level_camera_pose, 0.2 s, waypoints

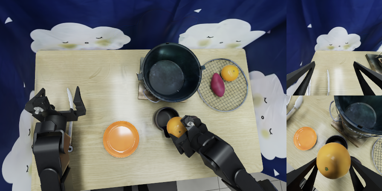R 187 578 -32, -37 85 37, 77 6 63, 70. L -203 523 87, -7 36 93, 100 0 7, 99. Camera 733, 10 98 15, 99 -10 0
R547644242463585537577506563070 L449631272493536593600500507099

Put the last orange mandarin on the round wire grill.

R556642243466585541581505558045
